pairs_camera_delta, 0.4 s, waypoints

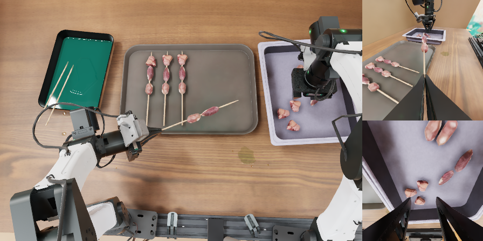R 338 -69 848, 4 36 93, 100 3 -5, 48. L -63 30 808, 90 -23 38, 35 89 -30, 3. Camera 880, -4 -30 -95

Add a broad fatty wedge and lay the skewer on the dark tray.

R: position x=+0 y=+22 z=+56 rotation rx=+0.1 ry=-0.2 rz=-0.1 grip=+1 | L: position x=+0 y=+0 z=+0 rotation rx=+0.0 ry=+0.1 rz=+0.0 grip=-3
